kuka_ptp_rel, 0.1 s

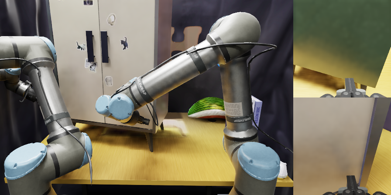R joints -7 -102 -110 -97 42 138, 373 -14 181, 69 -53 -50, -61 -79 0, 0. L joints -46 -126 -73 -118 50 149, 597 515 187, 4 -87 -50, -100 -5 0, 1. Camera -558 -3 582, 96 -1 -28, -1 -100 1

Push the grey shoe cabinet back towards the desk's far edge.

R: PTP_REL {A1 -0.08, A2 0.13, A3 -0.07, A4 0.03, A5 -0.05, A6 -0.09}
R: GRIP(0.3)
L: GRIP(0.0)
